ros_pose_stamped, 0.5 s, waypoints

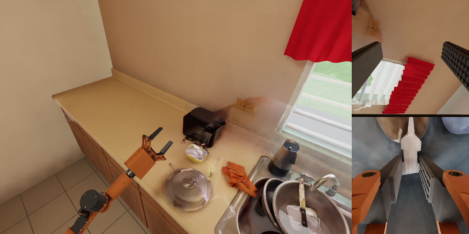R 196 -944 26, 0 0 -100, -76 65 0, 21. L 561 36 300, 72 -63 29, 8 49 87, 71. Base. Camera 49 -1 761, 81 0 -59, 0 -100 0
right_pose: {position: {x: 0.1955, y: -0.9444, z: 0.0261}, orientation: {x: -0.417, y: 0.909, z: 0.001, w: 0.000}}
right_gripper: {position: 0.0214}
left_pose: {position: {x: 0.5615, y: 0.0364, z: 0.3002}, orientation: {x: 0.476, y: 0.356, z: 0.167, w: 0.787}}
left_gripper: {position: 0.0712}
base: {forward: 0.0000, left: 0.0000, turn_left: 0.000}

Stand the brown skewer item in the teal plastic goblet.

right_pose: {position: {x: 0.1914, y: -0.9405, z: 0.1194}, orientation: {x: -0.417, y: 0.909, z: 0.002, w: -0.001}}
right_gripper: {position: 0.0000}
left_pose: {position: {x: 0.5615, y: 0.0363, z: 0.3003}, orientation: {x: 0.476, y: 0.356, z: 0.167, w: 0.787}}
left_gripper: {position: 0.0726}
